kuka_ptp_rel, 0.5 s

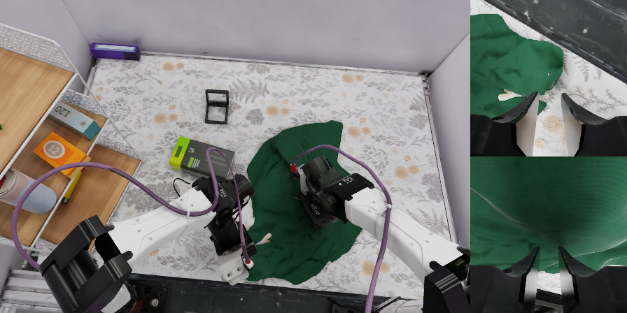R joints 30 96 57 -45 -2 1, 227 -166 37, 8 6 -100, 51 -86 -1, 21. L joints -46 99 61 -57 47 107, 125 27 71, -56 -47 -68, -52 84 -15, 28. Camera 54 50 854, 39 2 -92, 8 -100 2

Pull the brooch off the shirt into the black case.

R: PTP_REL {A1 -0.11, A2 0.13, A3 -0.37, A4 0.34, A5 -0.40, A6 -0.07}
R: GRIP(19.9)
L: PTP_REL {A1 -1.78, A2 2.38, A3 -1.07, A4 5.42, A5 -0.32, A6 -1.74}
L: GRIP(27.6)
